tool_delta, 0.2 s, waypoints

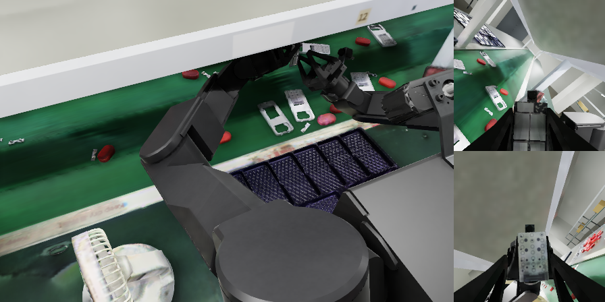R 200 506 735, -75 -60 26, -33 70 64, 49. L 164 485 747, 84 -7 54, 34 -70 -62, 37. Camera 747, 0 77 64, 100 0 0

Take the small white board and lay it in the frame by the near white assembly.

R500500500500500500501 L505503501500500501496
